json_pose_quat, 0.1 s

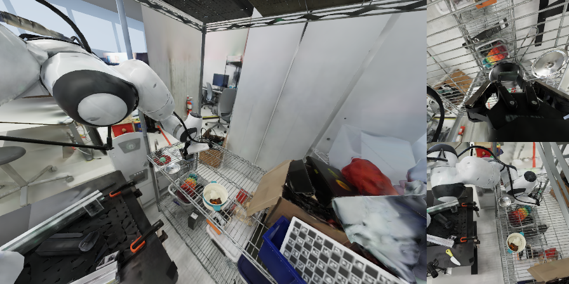R 701 187 38, 3 22 -98, -99 17 0, 48. Camera 302 -380 576, 65 57 -50, 70 -70 11
{"arm": {"position": [0.701, 0.187, 0.038], "rotation": [0.083, -0.641, 0.760, 0.073], "gripper": 0.048}}

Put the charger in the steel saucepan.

{"arm": {"position": [0.707, 0.188, 0.031], "rotation": [0.084, -0.645, 0.757, 0.068], "gripper": 0.009}}
